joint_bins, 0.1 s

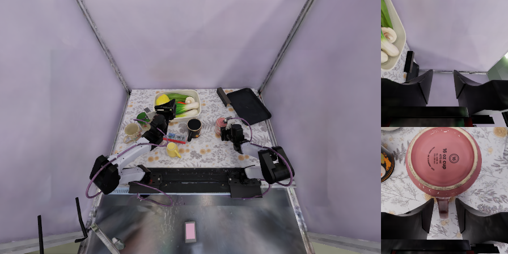R joints 16 76 20 21 -2 -2, 309 -212 50, 78 26 -57, 32 -95 0, 48. L joints -37 66 41 24 -33 -93, 355 121 318, 100 -7 -1, 2 3 100, 45. Camera -181 11 972, 51 1 -86, 1 -100 -1

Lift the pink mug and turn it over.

128 128 128 128 128 128 138 126 130 127 135 126 129 135
